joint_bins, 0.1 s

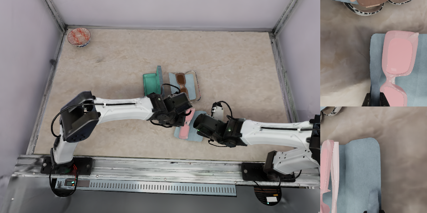R joints 67 83 39 -23 23 78, 174 -156 51, 49 17 -86, -19 -93 -30, 8. L joints -67 121 88 -35 -3 -57, 197 -45 52, 19 -33 -92, -19 -94 30, 8. Camera -149 7 932, 42 3 -91, 3 -100 -1

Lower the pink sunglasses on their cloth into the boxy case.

128 128 128 128 129 128 0 128 128 127 129 128 127 0
